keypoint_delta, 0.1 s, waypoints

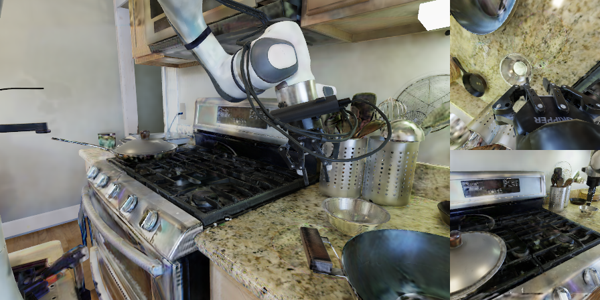R 212 186 547, 26 96 -11, -89 28 35, 41. Camera 297, 0 21 98, 100 0 0

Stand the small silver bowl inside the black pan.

R521557494499499502508498500
